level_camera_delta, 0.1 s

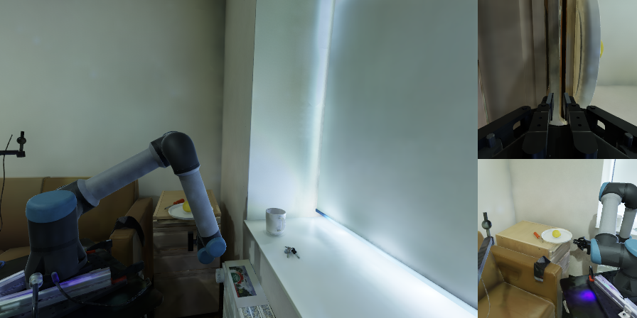R -192 549 1225, -22 0 98, 1 -100 0, 14. Camera 549, 0 13 99, 100 -2 0

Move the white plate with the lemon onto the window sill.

R491487494499500499507
